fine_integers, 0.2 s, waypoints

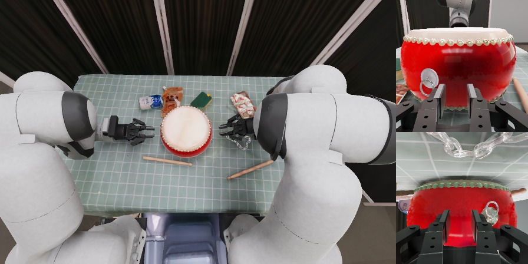R 432 -174 69, -2 94 -35, -100 -3 0, 25. L 424 166 70, 3 -100 -9, -100 -3 0, 25. Camera 120 -47 847, 36 -1 -93, -1 -100 1
43208,-17428,6941,-14926,14514,10280,2534,42417,16646,7007,12993,-12641,11851,2513

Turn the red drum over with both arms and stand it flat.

43027,-15058,6504,-14976,14559,10277,2558,42585,14593,6568,13012,-12708,11789,2530
